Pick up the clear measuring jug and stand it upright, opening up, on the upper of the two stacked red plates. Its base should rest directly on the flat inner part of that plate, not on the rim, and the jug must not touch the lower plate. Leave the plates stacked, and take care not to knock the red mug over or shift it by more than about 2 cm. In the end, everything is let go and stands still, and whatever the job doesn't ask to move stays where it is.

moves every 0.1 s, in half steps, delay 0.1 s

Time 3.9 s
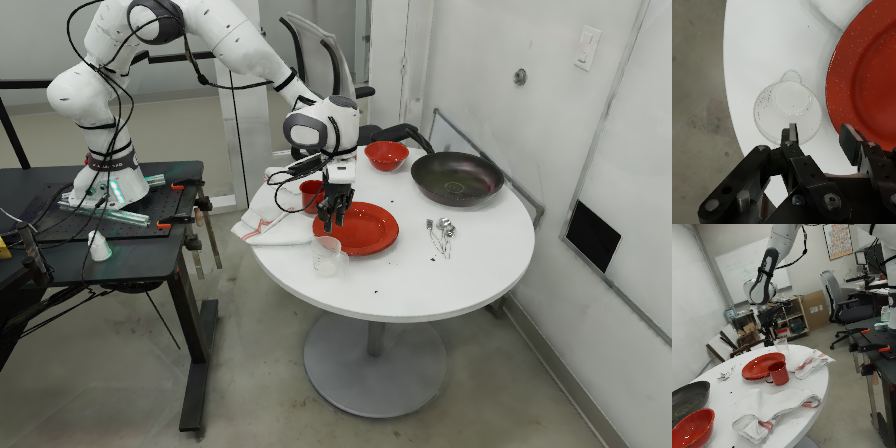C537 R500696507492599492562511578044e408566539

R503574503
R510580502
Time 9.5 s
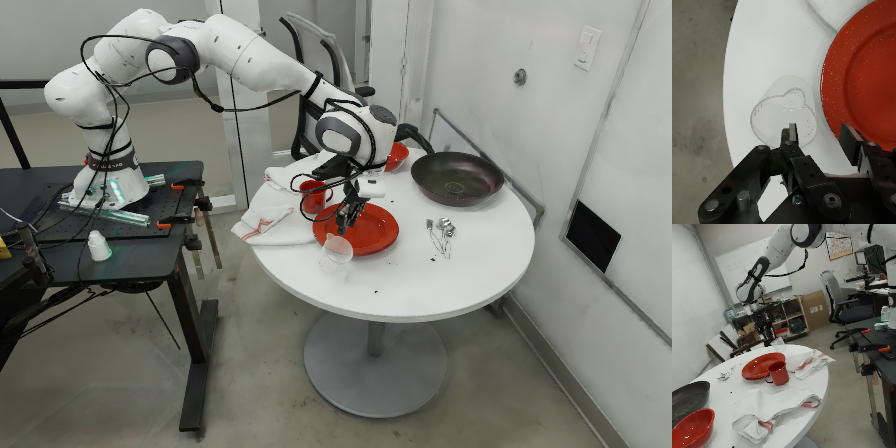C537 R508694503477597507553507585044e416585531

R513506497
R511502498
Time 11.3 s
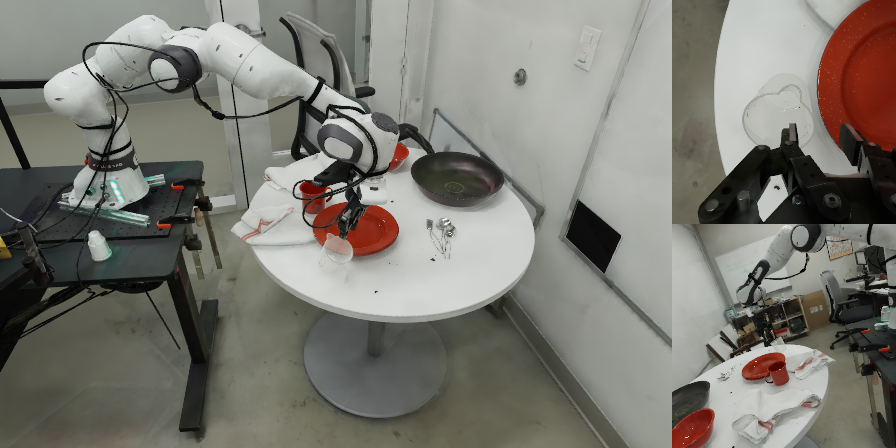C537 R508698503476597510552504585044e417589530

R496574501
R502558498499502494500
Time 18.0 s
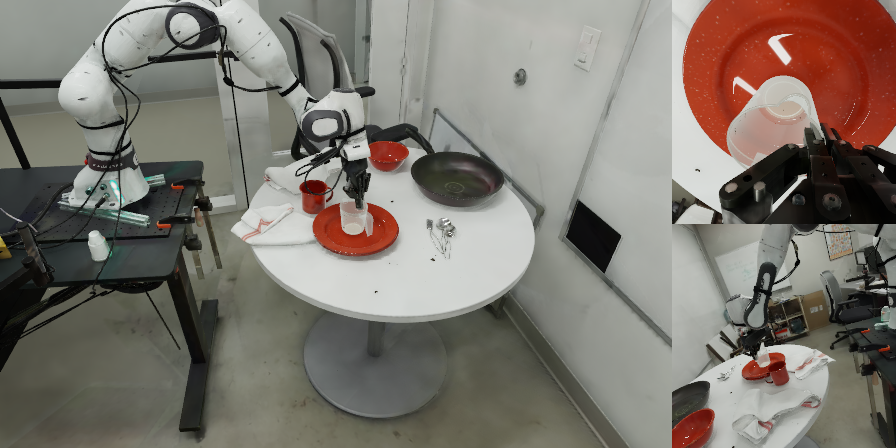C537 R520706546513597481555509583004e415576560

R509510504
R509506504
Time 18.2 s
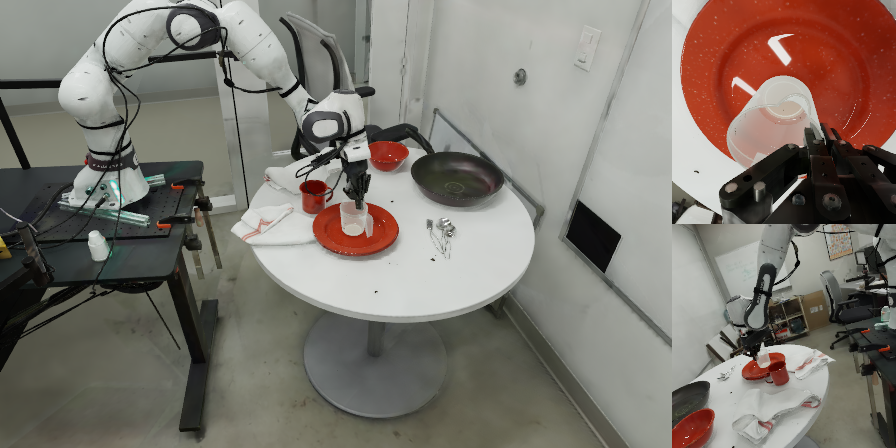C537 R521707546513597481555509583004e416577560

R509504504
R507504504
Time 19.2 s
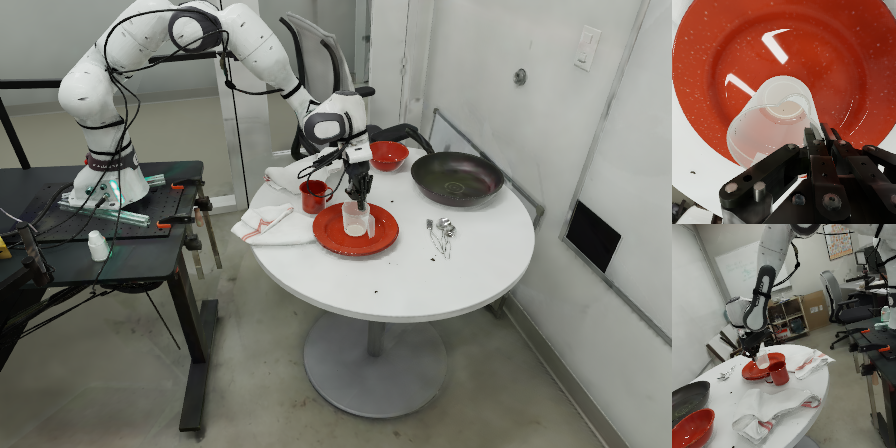C537 R522708546514597481556508582004e416578560

R496500501
R496500501
R496500501
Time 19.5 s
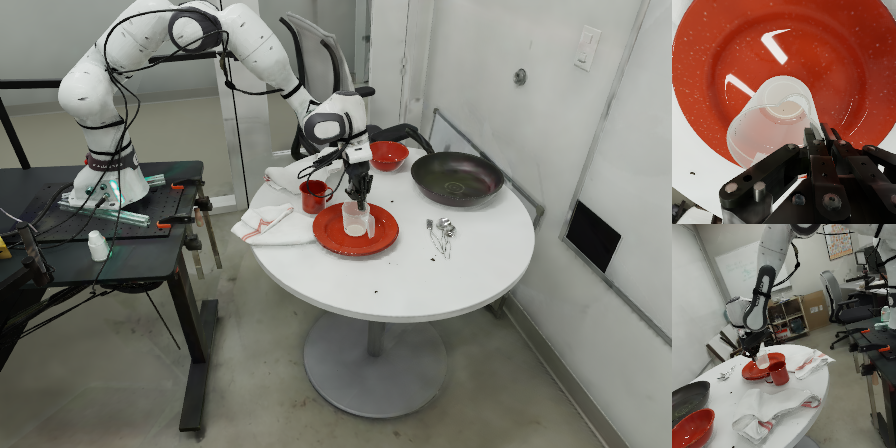C537 R522708546514597481556508582004e416578560

R496500501
R496500501
R496498501500498502540
R496498499500498502540
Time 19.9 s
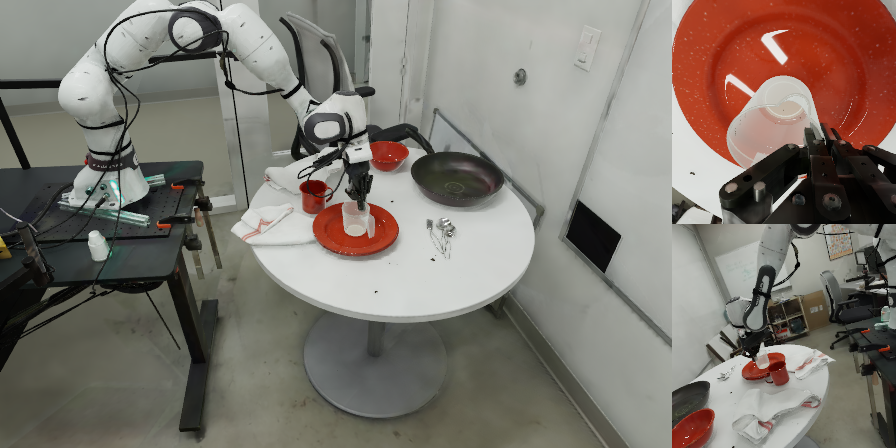C537 R522708547514597481556508582006e416578560

R496498499500500502537
R498496498500500500528
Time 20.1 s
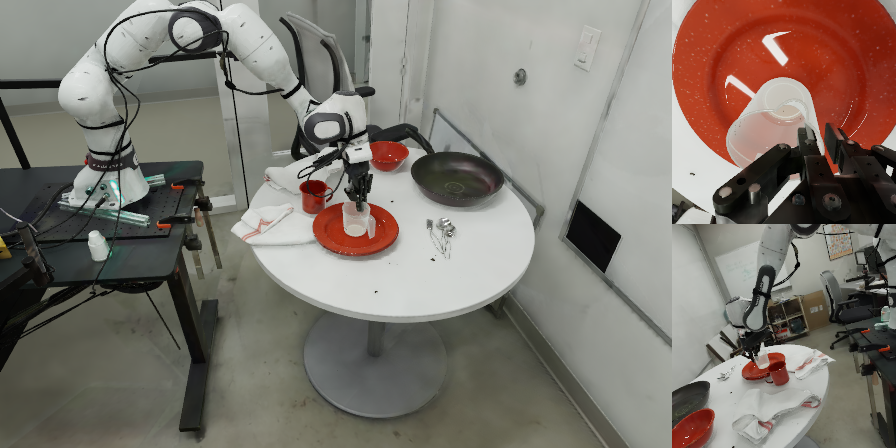C537 R522708547513597481556508583021e416578560

R500480498500500500519
R500466498500500500509
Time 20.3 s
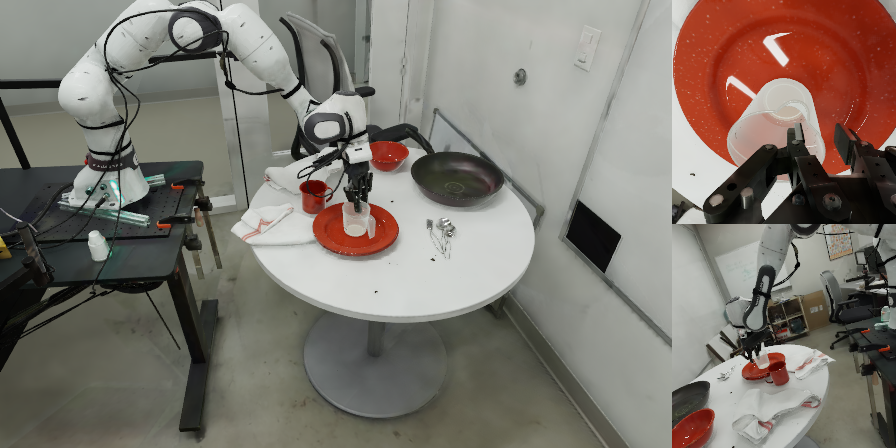C537 R522708547513597481556509583039e416578560

R498428500
R496394501
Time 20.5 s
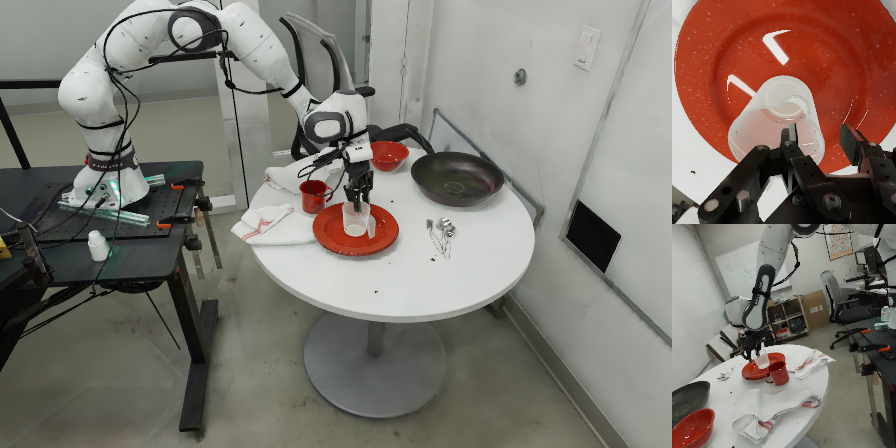C537 R522707546513597481556509583044e416578560

R485366503502500500540
R471350504502500500540
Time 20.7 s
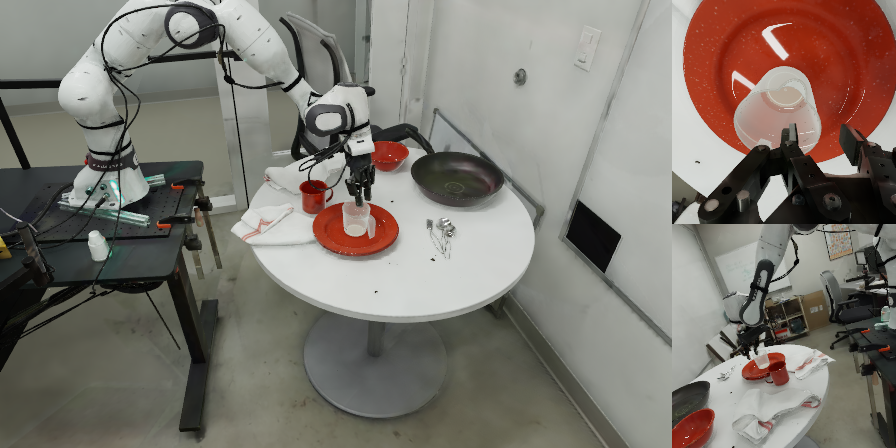C537 R523700546513597481556509583046e414574560

R450368505502500500540
R436390504502500502532
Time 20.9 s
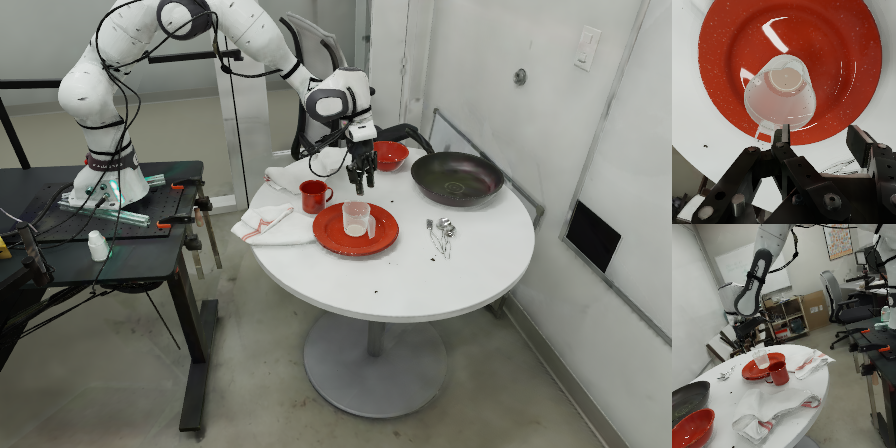C537 R524689546514597481556508583061e411569559

R433428506500500502522
R438456505500500502513
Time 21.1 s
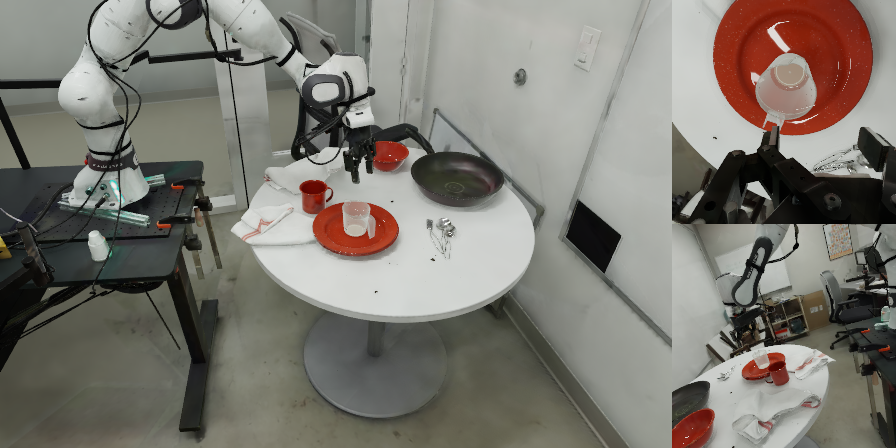C537 R521680546513597482556508583079e407563559

R452478504
R465492503
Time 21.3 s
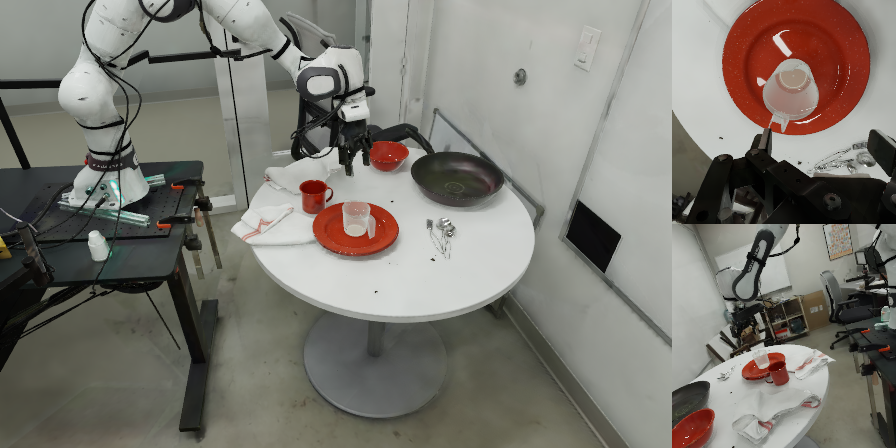C537 R518677547513598482556508583088e404559559

R476496499
R484496499
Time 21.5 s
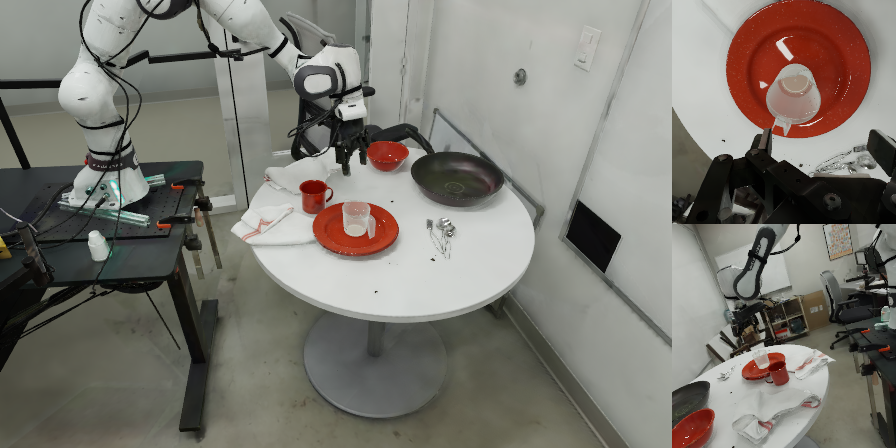C537 R516677547512598483556508583088e403558559

R488496499
R488494499
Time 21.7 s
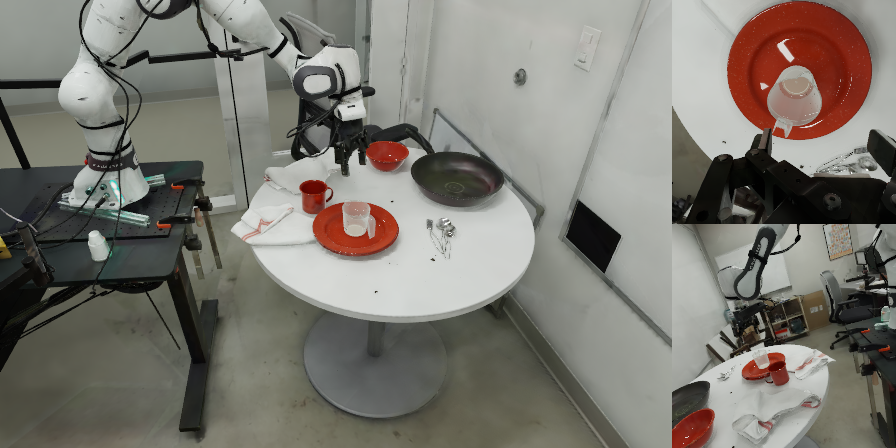C537 R516677547512598483556508583088e403558559

R490494498
R495494497
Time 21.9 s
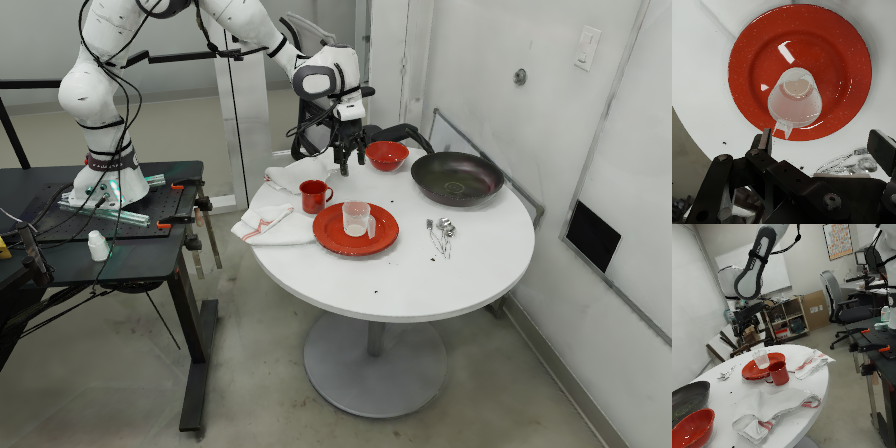C537 R515677547512598483555508583088e402557559

R499496496
R503498497
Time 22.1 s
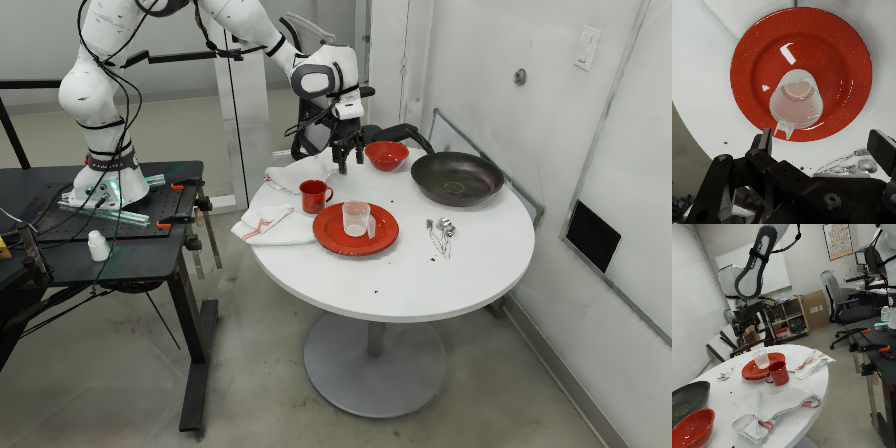C537 R514676547512598482555509583088e401557559

R505502497
R506504499
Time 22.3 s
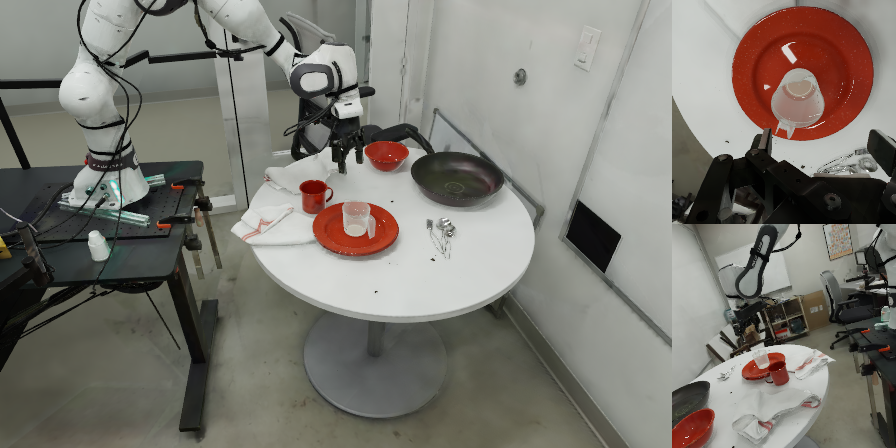C537 R514676547512598482555509583088e401556559

R504502499
R504502501
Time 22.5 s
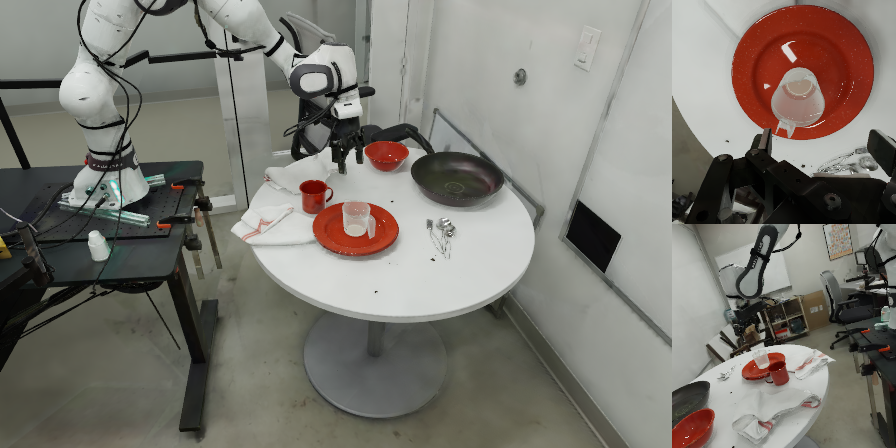C537 R514676547513597482555508583088e401556559

R504502501
R504502501
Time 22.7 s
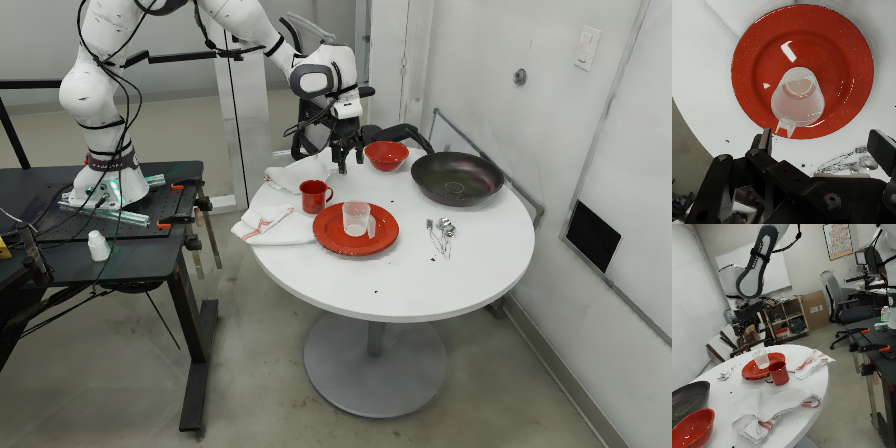C537 R514676547513597482556508583088e401556559

R504502501
R504502499
R504502499
R504502499
R504502499
R504502499
R504502499
R504502499
R504502499
R504502499
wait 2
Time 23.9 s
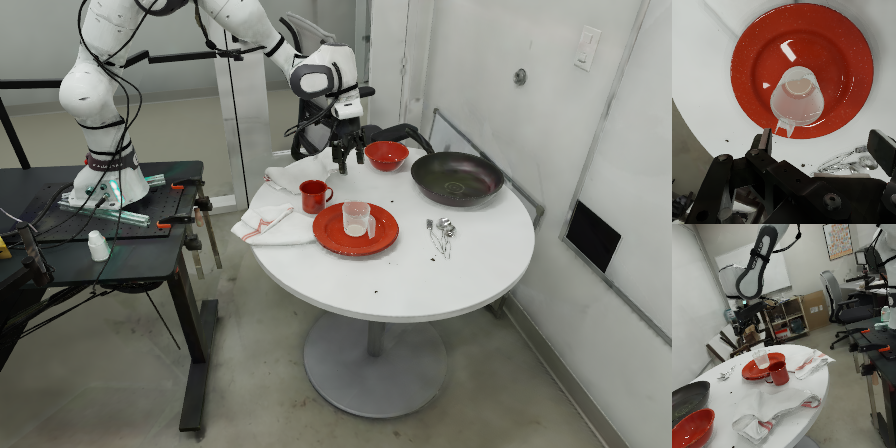C537 R514676547513597482556508583088e401556559

done
